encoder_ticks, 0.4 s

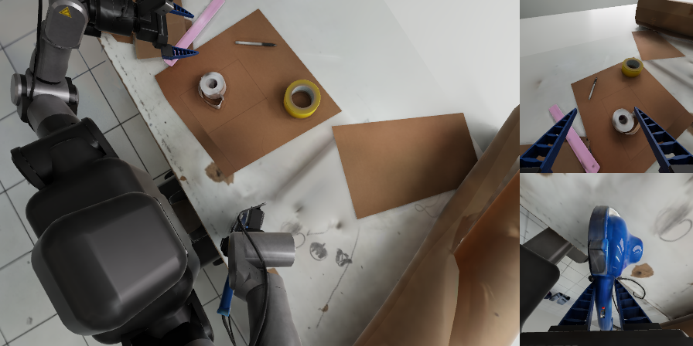R joints 23 -162 -38 -140 39 -49 104, 149 -175 145, -28 -8 -96, 68 -72 -14, 31. L joints 16 52 54 -121 -86 -77 -67, 345 412 222, 76 -32 -57, -38 -92 1, 101. Camera 285 -51 933, 4 6 -100, 86 -51 0
2309,205,1616,454,2492,1494,3227,31,2229,2641,2665,675,1074,1169,1290,101

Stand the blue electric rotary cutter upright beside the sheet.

2300,213,1613,456,2484,1480,3224,0,2229,2641,2665,675,1074,1169,1290,101
